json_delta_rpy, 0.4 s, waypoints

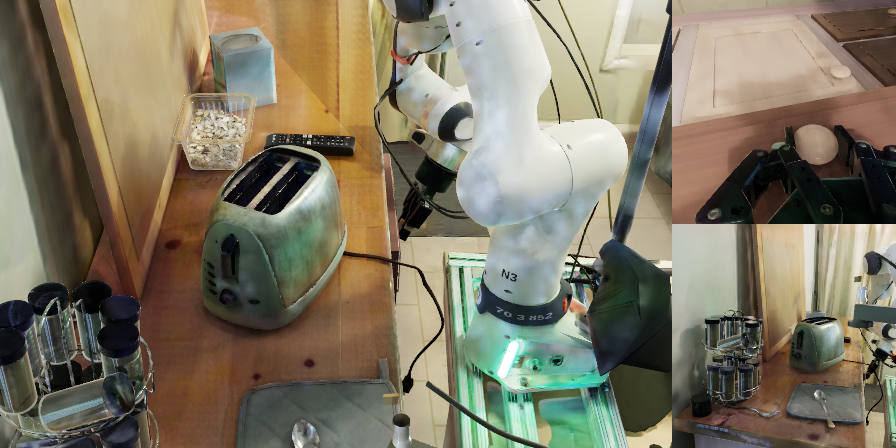R 172 -430 -184, 44 24 -86, -8 97 23, 43. Camera 213 959 874, 6 -80 -60, -100 -7 0

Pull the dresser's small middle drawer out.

{"arm": {"position": {"x": -81.7, "y": -6.5, "z": 2.3}, "rotation": {"roll": -0.6, "pitch": 5.1, "yaw": 0.9}, "grip": 0.03}}
